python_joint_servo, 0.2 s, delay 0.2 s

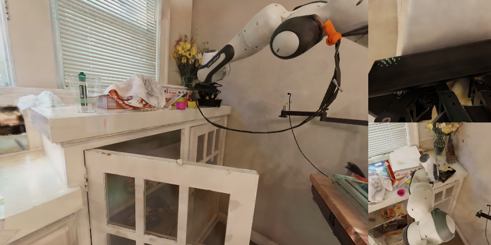R joints -7 55 -43 -66 15 138 57, 686 -531 26, 13 -53 -84, 99 1 15, 28. Camera 394 490 73, 41 -90 -18, -91 -42 5
arm.servo_j([-0.122, 0.967, -0.757, -1.146, 0.258, 2.400, 0.995])
arm.gripper.move(0.028)

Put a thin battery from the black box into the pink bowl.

arm.servo_j([-0.128, 0.979, -0.750, -1.155, 0.266, 2.449, 0.990])
arm.gripper.move(0.027)
